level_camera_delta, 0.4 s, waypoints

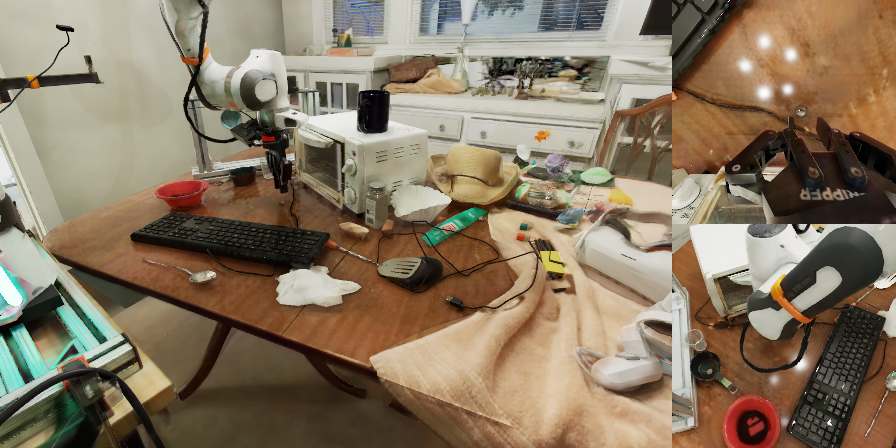R -164 364 946, 0 100 1, -49 -1 87, 37. Camera 417, -1 46 89, 100 3 0

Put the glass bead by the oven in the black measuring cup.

R493502498499499501499
